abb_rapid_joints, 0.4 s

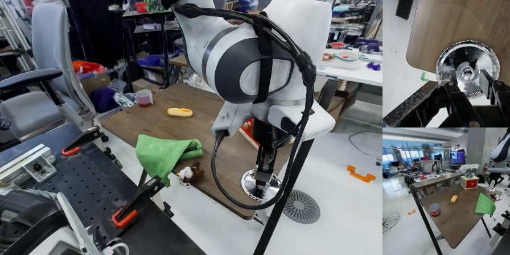R joints -17 47 -4 -108 7 154 38, 568 -227 40, -1 0 -100, 90 43 -2, 34. Camera 256 -353 408, 53 61 -59, 73 -68 -6
MoveAbsJ [-17.0,46.6,-4.3,-107.9,6.9,153.9,38.2], vmax, fine, tool0;
g_MoveTo 34.3;

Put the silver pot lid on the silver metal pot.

MoveAbsJ [-17.2,49.4,-4.0,-106.0,7.2,155.2,37.9], vmax, fine, tool0;
g_MoveTo 34.0;
